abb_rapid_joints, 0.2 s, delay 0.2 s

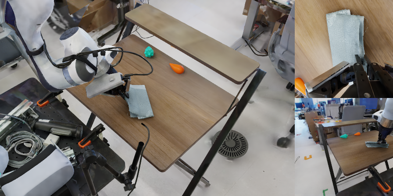R joints 43 38 -49 -145 -33 196 -15, 518 -61 48, 37 -27 -89, -72 52 -45, 10. Camera 39 -724 930, 45 50 -74, 74 -67 -1
MoveAbsJ [43.3,37.6,-48.8,-145.0,-32.9,196.3,-14.9], vmax, fine, tool0;
g_MoveTo 9.7;

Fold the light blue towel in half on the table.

MoveAbsJ [34.8,30.7,-42.2,-144.0,-36.4,189.5,-17.2], vmax, fine, tool0;
g_MoveTo 40.1;
